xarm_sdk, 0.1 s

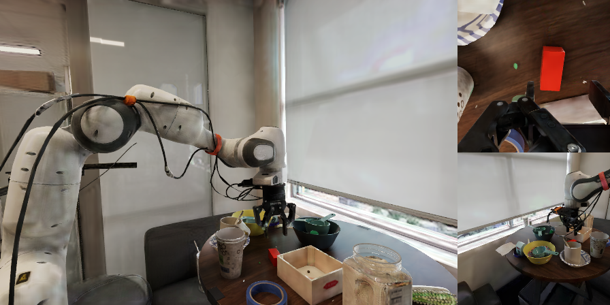R 611 19 89, -1 -6 -100, 97 -25 0, 62. Camera 169 -554 402, 44 90 -6, 90 -44 -2
arm.set_servo_cartesian([610.6, 19.2, 89.5, 179.7, 3.3, 75.3])
arm.set_gripper_position(595)

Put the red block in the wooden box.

arm.set_servo_cartesian([610.0, 16.8, 36.1, 180.0, 3.6, 71.5])
arm.set_gripper_position(509)
